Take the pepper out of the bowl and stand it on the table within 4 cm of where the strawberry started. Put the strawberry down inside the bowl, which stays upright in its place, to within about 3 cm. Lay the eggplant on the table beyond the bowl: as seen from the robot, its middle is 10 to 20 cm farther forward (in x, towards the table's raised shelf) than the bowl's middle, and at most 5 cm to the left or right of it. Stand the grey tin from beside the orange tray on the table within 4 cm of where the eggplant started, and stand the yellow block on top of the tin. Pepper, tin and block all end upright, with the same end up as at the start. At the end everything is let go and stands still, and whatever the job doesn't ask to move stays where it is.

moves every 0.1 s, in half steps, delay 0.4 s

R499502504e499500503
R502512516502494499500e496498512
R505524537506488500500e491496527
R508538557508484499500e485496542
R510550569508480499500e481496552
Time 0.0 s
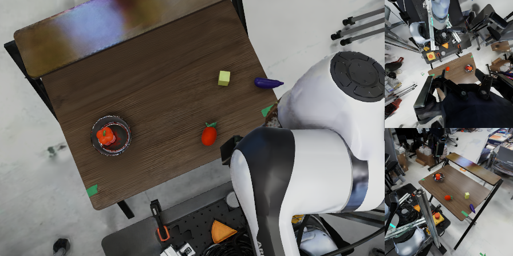C583 R529702257479595478403478495088e549642155

R512562579510474498500e478498563
R516574590512470498500e477500572
R522584594514466497500e480504578
R527594597512462498500e480510586
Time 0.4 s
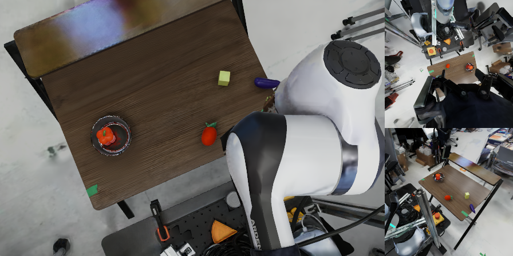C583 R530708265481596481404478485088e548642160

R529604598512460498500e482516592
R533612596512458498500e486522595
R534620592513454495500e489528593
R535624585511454496500e493534592
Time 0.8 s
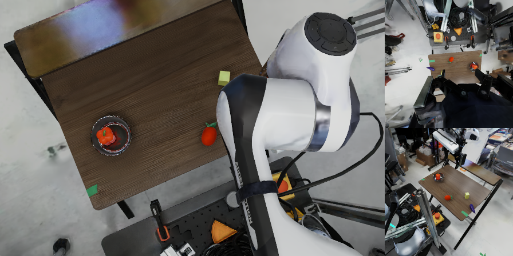C583 R534725283486598485410482461088e544642175

R539628577509454497500e497542591
R540630568510454498500e502546587
R537628559510454498500e506548579
R531624548508456499500e507550572
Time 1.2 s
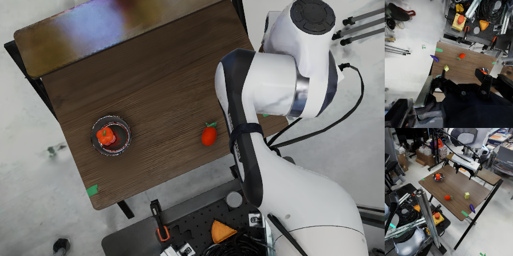C583 R541749302493599490427488433088e541648194

R532616540508460497500e510552567
R529608532506464498500e511550558
R523596521506468498500e513546548
R520580518504472501500e513542540
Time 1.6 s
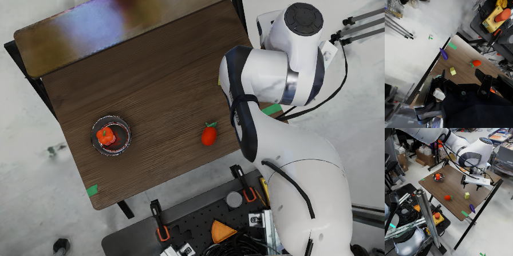C583 R549777315497600495454494412088e541657212

R516564513504478501500e511534530
R510546509502484499500e508526521
R503526508502490499500e504514511
R499506504e501504504
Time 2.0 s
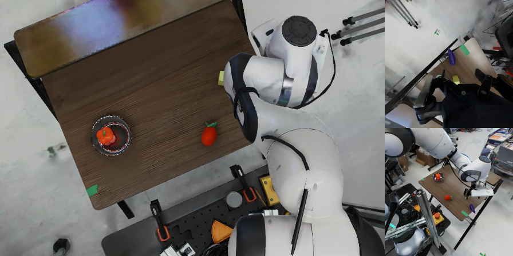C583 R555799320500600498478498403088e543667223

R499498503
hold
hold
hold
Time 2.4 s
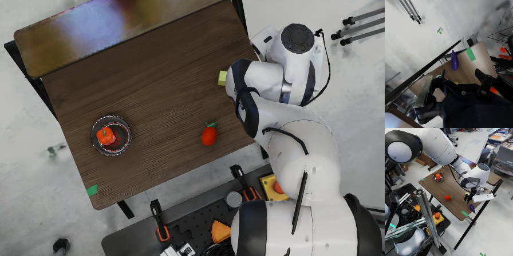C583 R557808321500600499488499401088e544672227

R502524506501498502471
R507552508500496500471
R508546510500496500474
R503540509502496499483
R498528507503496501492
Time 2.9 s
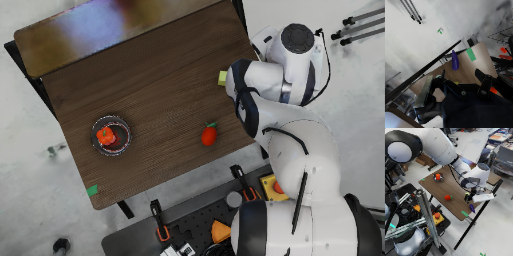C583 R557808321500600499488499401087e544673228

R501540502
R501530504
R500516506
R499514504
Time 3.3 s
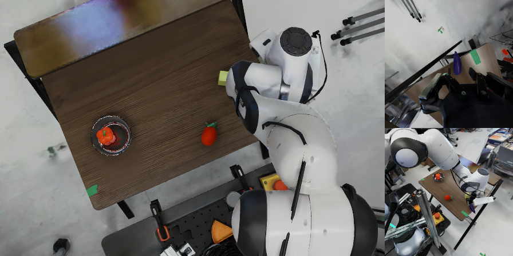C583 R558817323500600500491500400059e545678232

R500522500498498501500
R499522503
R499514504
R499514503
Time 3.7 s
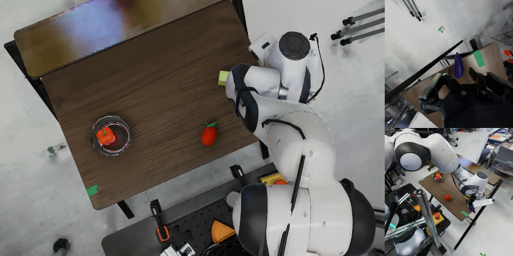C583 R558822323500600500492500400059e546681234

R501516504
R499516504
R499508503
hold
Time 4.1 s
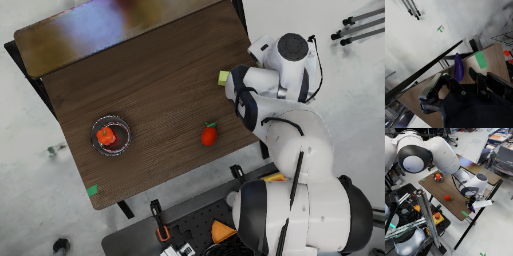C583 R558826322500600499492499400059e546683235

hold
hold
R501498502502500499460
R501498502500500500460
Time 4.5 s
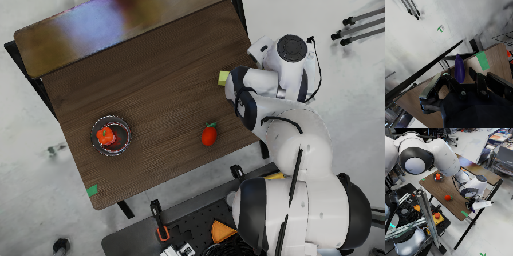C583 R558828323500600499492499400059e546685236

R500500500500500500460
R499500498500500500460
R500498500500500500462
R500498500500500500471
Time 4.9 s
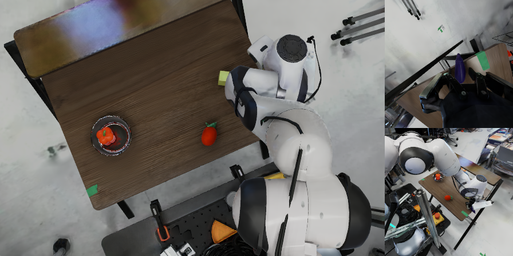C583 R558828323500600500492500400052e546685236

R500450500500500500472
R500404500500500500473
R501418496500500500473
R502474493
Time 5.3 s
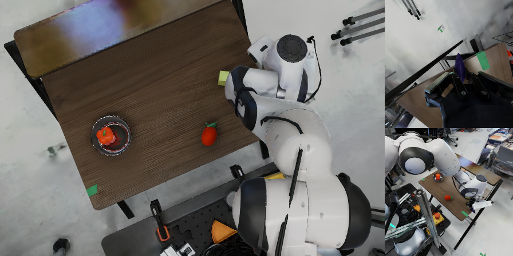C583 R558828323500600500492500400027e546684235

R501524497
R501514504
R501492504
hold
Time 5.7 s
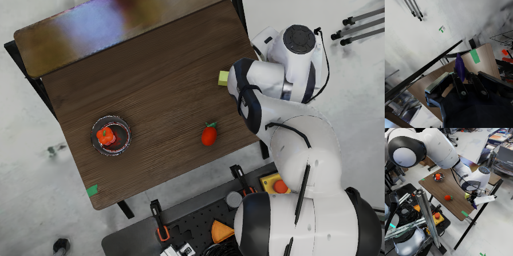C583 R558813323499600500492500400027e546676230

R501506497
R499504503
R501502502
hold
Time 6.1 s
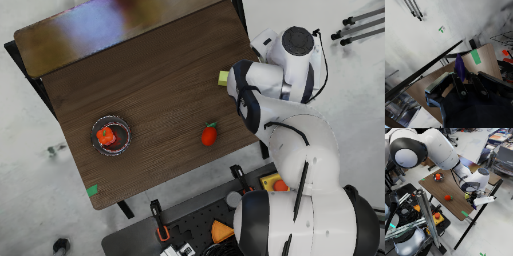C583 R558815323499600500492500400027e546677231

hold
hold
hold
hold
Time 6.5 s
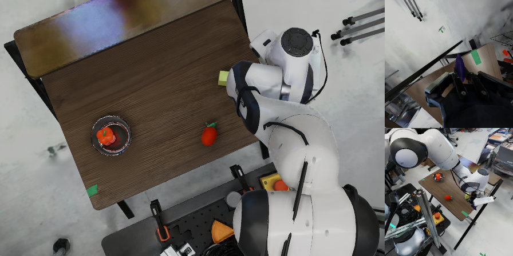C583 R558816323500600500492500400027e546677231

hold
R476480498500504500490
R454460496500510500490
R433458491498512501490
R434474488497512499490
R439494490499512498490
R436494494500512500490
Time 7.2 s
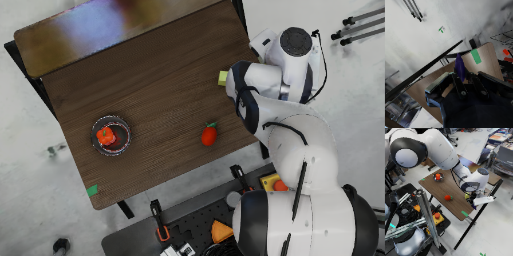C583 R555814323500600500490500400027e545676231

R435492492500512500490
R437492491500512500490
R436496489500512500490
R433496491500512500490
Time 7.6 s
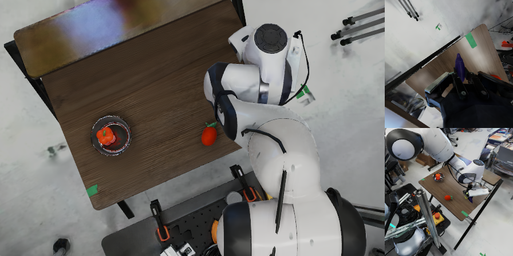C583 R541809322500600500482500402027e538673228

R435496492500512500490
R436496494500512500490
R436498494500512500490
R436498494500512500490
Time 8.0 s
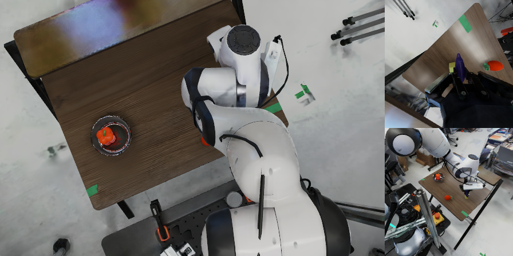C583 R527809321500600500474500404027e533672227

R436500494500512500490
R434500494500512500490
R436502494499512498490
R435502496499512498490
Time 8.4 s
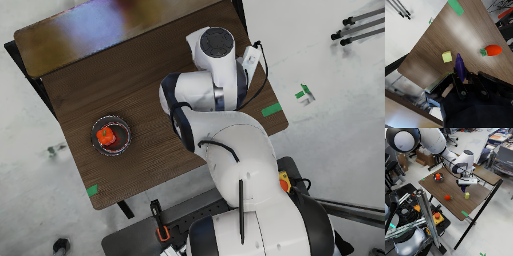C583 R515808319500600500467500406027e528672226

R435502496500512500490
R437500496500512500490
R438502493500512500490
R434502494500512500490
